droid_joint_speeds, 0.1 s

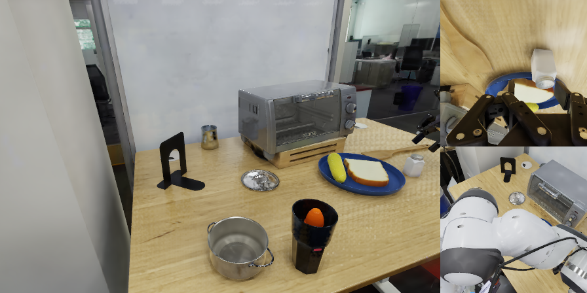R joints -44 19 -19 -121 47 114 -145, 345 -384 92, 40 46 -79, -77 64 -1, 59. Camera 304 548 417, 66 -63 -42, -70 -72 -3

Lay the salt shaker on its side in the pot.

[-0.03, -0.02, 0.00, -0.06, 0.07, -0.07, -0.04, 0.34]
